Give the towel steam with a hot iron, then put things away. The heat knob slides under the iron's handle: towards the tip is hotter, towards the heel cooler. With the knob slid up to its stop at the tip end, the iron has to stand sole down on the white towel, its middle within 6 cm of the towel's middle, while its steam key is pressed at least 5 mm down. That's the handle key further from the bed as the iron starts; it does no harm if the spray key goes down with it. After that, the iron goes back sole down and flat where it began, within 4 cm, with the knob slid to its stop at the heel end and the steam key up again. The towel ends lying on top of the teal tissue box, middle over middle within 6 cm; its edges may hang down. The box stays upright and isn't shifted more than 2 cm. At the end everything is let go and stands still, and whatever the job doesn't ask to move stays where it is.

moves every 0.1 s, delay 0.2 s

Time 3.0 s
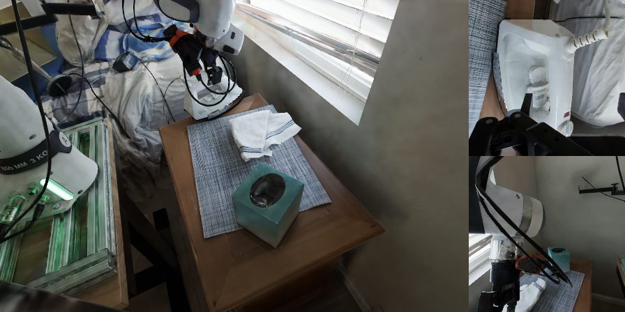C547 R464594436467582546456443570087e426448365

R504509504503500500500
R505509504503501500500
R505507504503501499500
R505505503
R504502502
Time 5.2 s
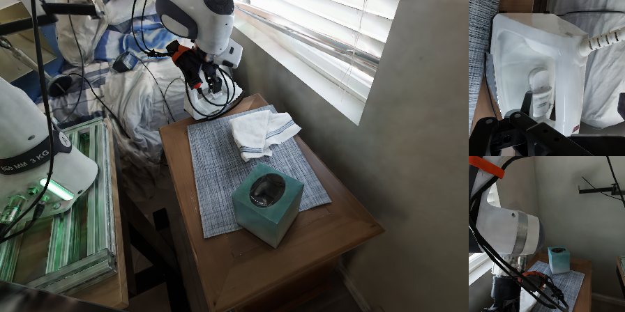C547 R461604440467580550456440567087e433454369

R494520512
R497517512
R498516513
R503512513
R506508512
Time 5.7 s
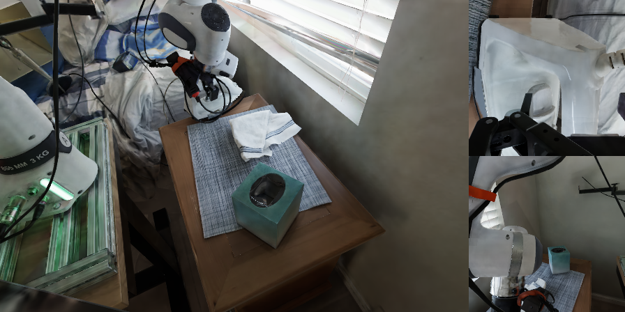C547 R457613444466580550457440567087e438461374

R509505510
R507503506
R507503504
R507502504
R508502504
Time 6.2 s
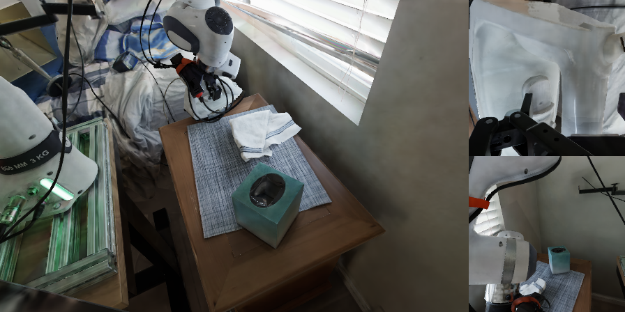C547 R459615448467580551457439567087e440464376

R509502504
R508502503
R505502501
R503502500
R503501500
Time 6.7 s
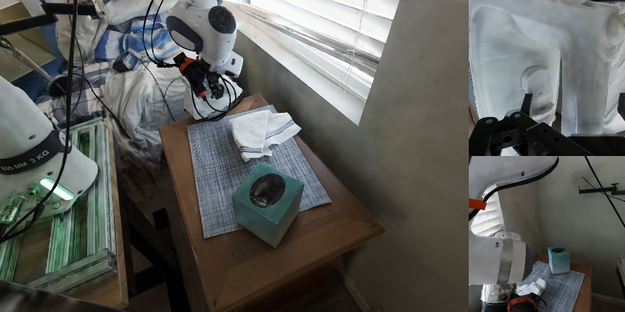C547 R461615450467580551456439567087e440465376

R503501500
R503501500
R503501500
R503500500
R503499500
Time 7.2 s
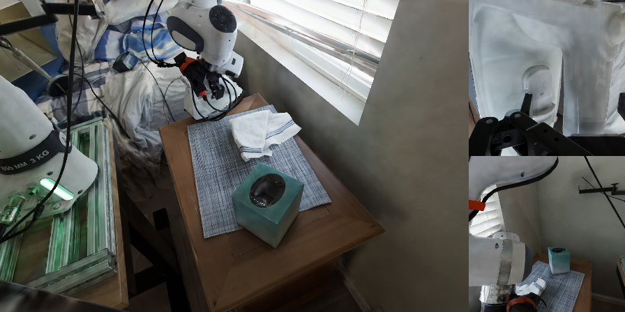C547 R461616450467580549456441567087e440465377

R502499500
hold
hold
hold
hold
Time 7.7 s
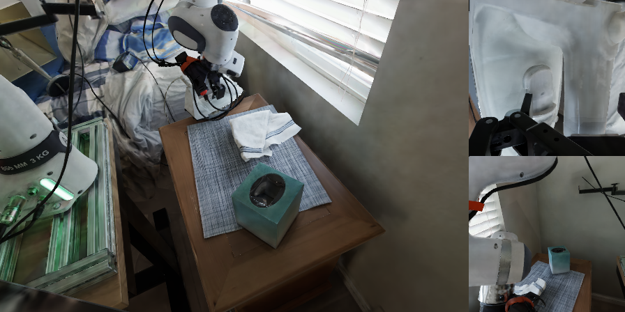C547 R462616450467581549456441568087e440465377

R502493494
R504487489
R507485488495501496483
R509483488489501493483
R506483491484501489486
R500484494480500486495
R494487495478500485500
R492489493477500485500
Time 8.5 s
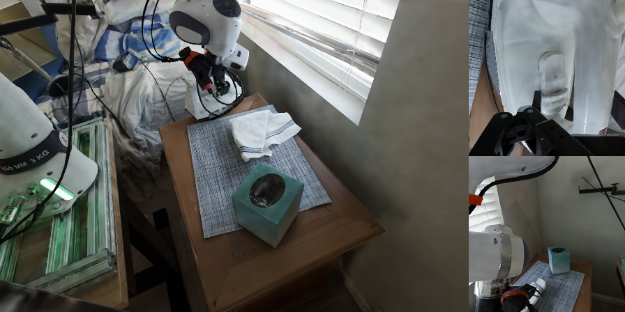C547 R468614447472587541453451573070e436463379

R494491490477501485500
R497491488478501485500
R498492487479501485500
R499492487479501485500
R495495489485501490500
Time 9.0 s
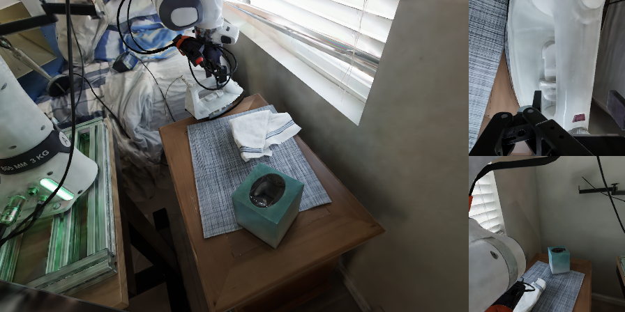C547 R470611448490599513445484582070e421460388

R494499490491501495500
R494503491496501499500
R496505489497501501500
R496505489
R494504492
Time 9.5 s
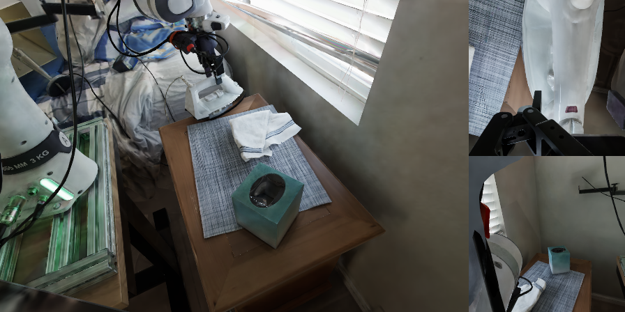C547 R471608448502600499445502584070e411460393

R493503495
R494502496
R495501498
R495500499
R496499500
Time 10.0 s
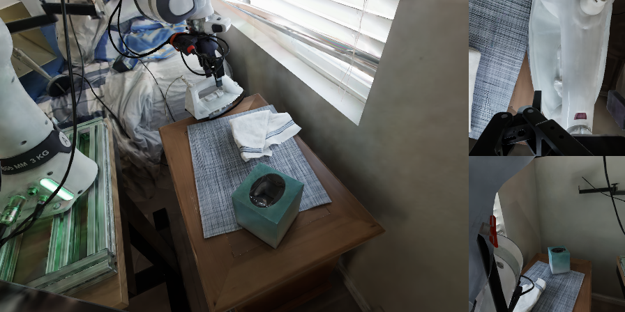C547 R470610445501600497446503584070e411460394

R497499501
R498498501
R499498501
R500498500
R500498500
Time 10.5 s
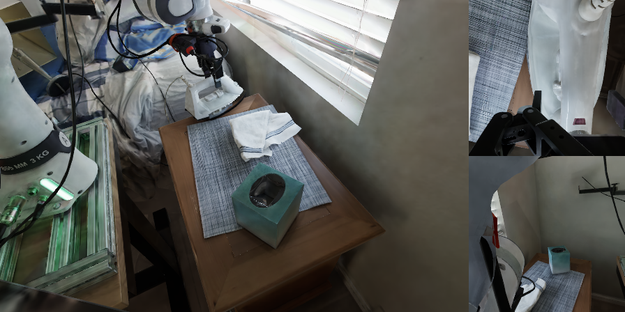C547 R469610445501600496446503584070e411460394

R500498500
R500498500
R500498500
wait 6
R501500500500500500460
R501500500500500500460
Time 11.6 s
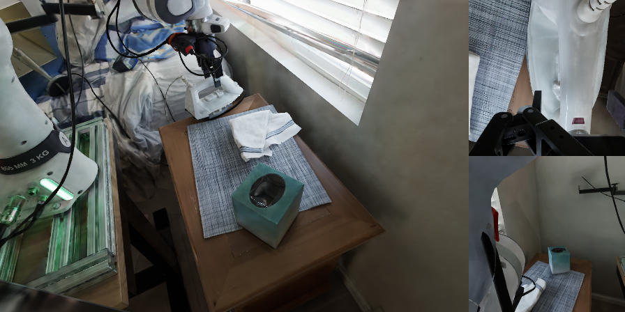C547 R469609445501600497446503584070e411460393

R501500500500500500460
R501500501500500500460
R501500500500500500460
R501500500500500500461
R501500500500500500466
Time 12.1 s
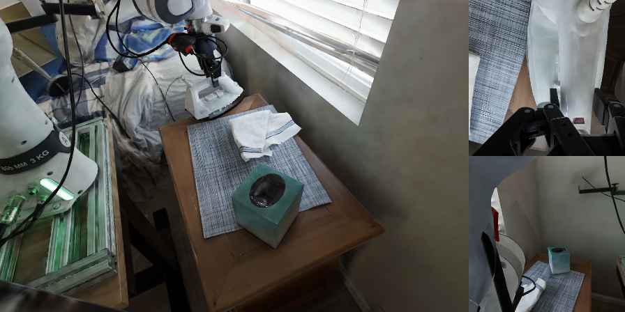C547 R469609445501600497446503584037e411460393

R501500500500500500466
R501500500500500500466
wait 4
R501482500
R501463500
R505446494
R507432489
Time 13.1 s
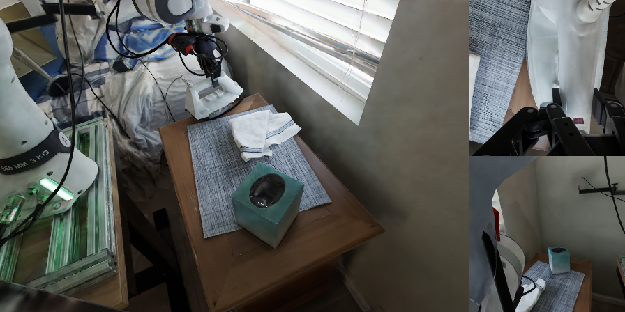C547 R469609445501600496445504584035e411459392

R512441479
R515456469
R517473462
R512484471
R515488471
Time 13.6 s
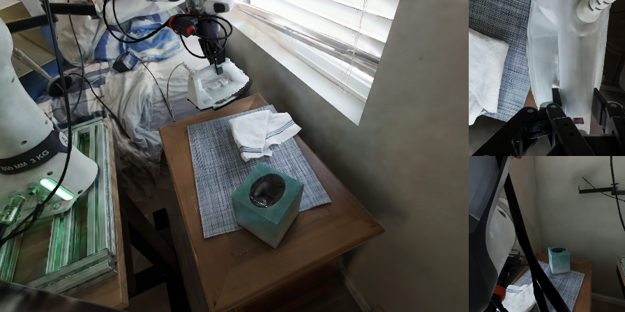C547 R476595439502600496447504584035e410452384

R518487473
R523485470502498500490
R520484479503498500490
R522483477503498500490
R523484476503497500490
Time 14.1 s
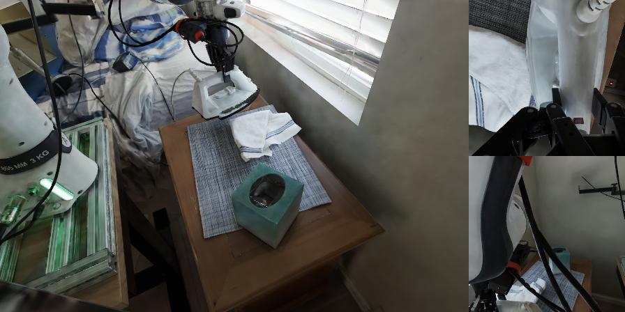C547 R483596425500600494447505585035e413450380

R526484471503497499490
R521485478503498499490
R523485477503498499490
R524485476503498499490
R528484472503497499490
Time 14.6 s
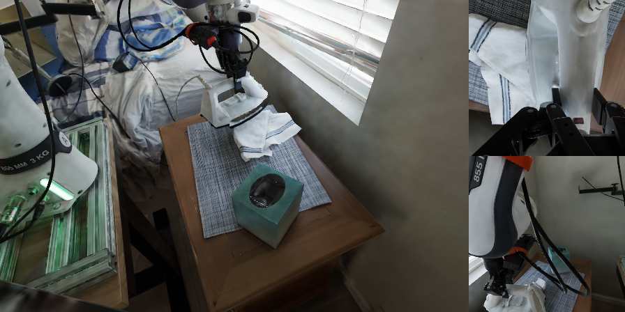C547 R491595414500600494447505585035e417450376

R522484479503497499490
R524488477503498499490
R525491477504498499490
R526493477504498499490
R522493484504498499490
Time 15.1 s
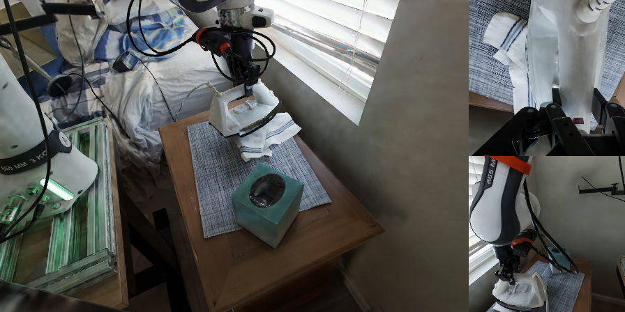C547 R499595402500600494447505585035e421450374

R516502493503498499490
R511509503503498499490
R508514509503498499490
R508515510502498499490
R509512509502498499490
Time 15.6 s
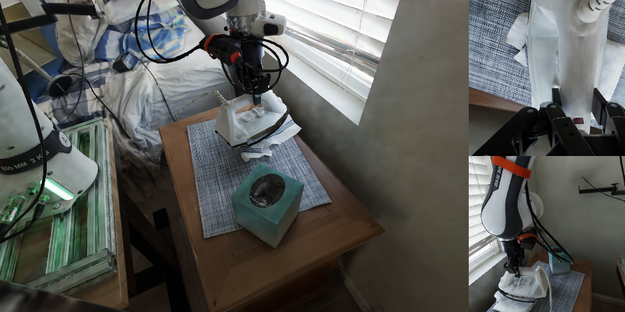C547 R503597394500600495447504585035e424450372

R511506508502499498490
R513503509503499498490
R513503509503499498490
R513506509503499498490
R512509509
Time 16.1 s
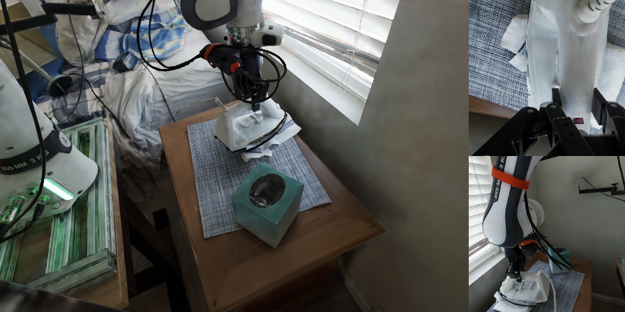C547 R502602394499600495446504584035e426453374

R511510509
R510509508
R510508508
R510507508
R510507508
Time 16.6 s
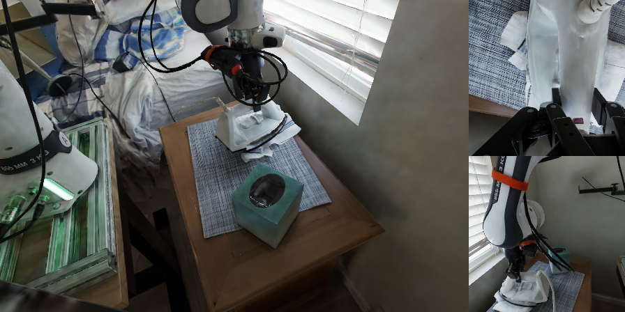C547 R503602394500600496446503584035e427453374

R509507507
R507507506
R505506504
R502505502
R501504501
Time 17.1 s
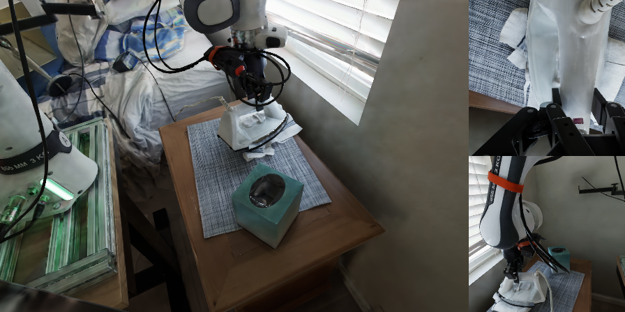C547 R505603396501600498446502584035e428454375

R500503500
R499503499
R499503499
R499503499
R499503499
R499503499
R498503498
R498503498
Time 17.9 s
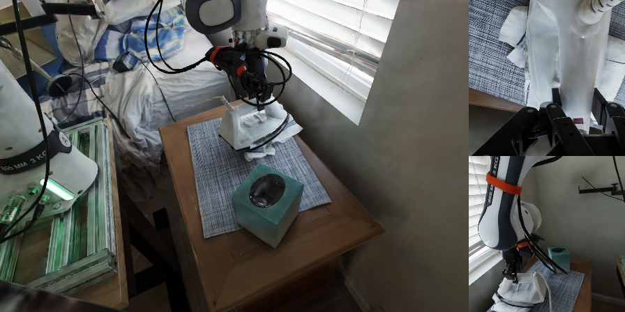C547 R506604397501600498446502584035e428455376

R498503498
R498503498
R498503498499500500527
R498503498499500501527
R498503498499500501527
R497501498499500501518
R497498497500501501510
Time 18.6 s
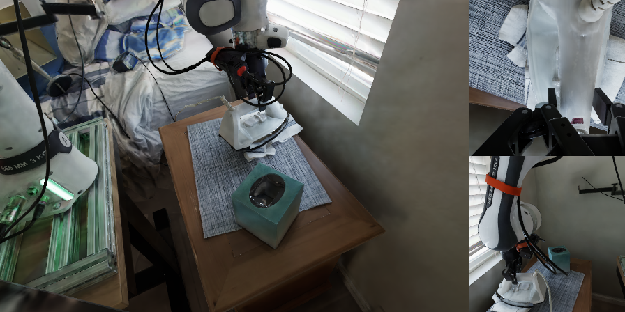C547 R506604397502600498445503584047e429455376

R497495498
R497495499
R497495499
R497495499
R497495499
R497495498
R496496498
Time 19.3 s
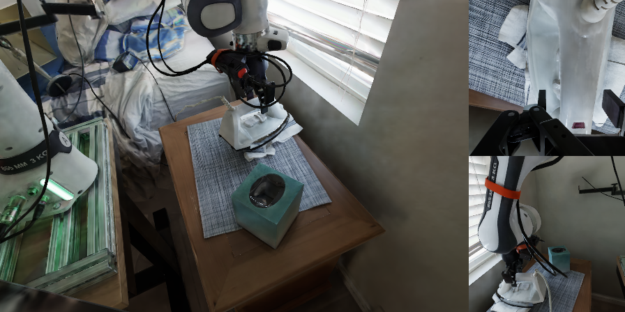C547 R506605397501600497445503584061e429456377

R496498498
R497481500
R500465502
R504460505500499499500
R505461507
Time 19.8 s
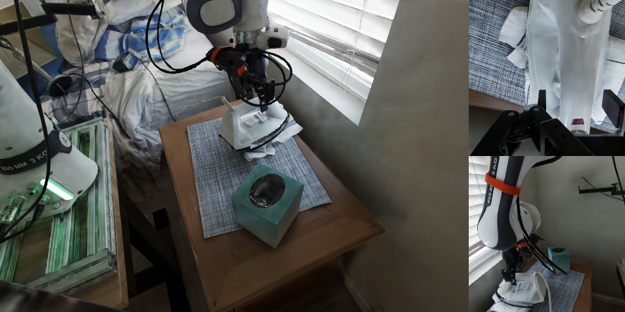C547 R506603397500600498446502584061e428455375

R508475508500499499460
R511487507499499500460
R516497506498499500460
R521502507497499499460
R524508507497499499461
